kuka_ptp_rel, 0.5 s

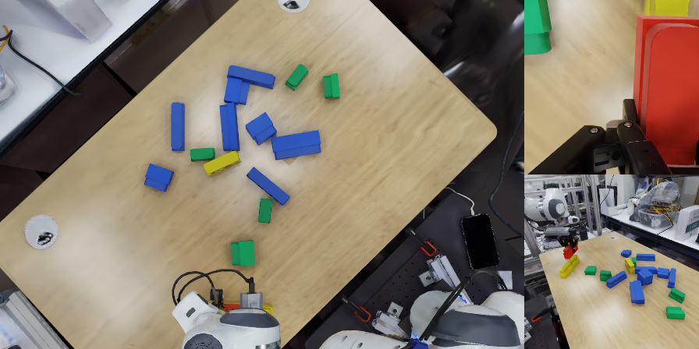R joints 19 13 23 -126 -9 140 2, 419 363 123, 0 0 -100, -70 72 0, 32. Camera 520 119 1339, 5 -5 -100, -71 -70 0

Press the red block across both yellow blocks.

PTP_REL {A1 1.38, A2 4.13, A3 -1.18, A4 -1.03, A5 -3.76, A6 4.58, A7 3.50}
GRIP(0.0)
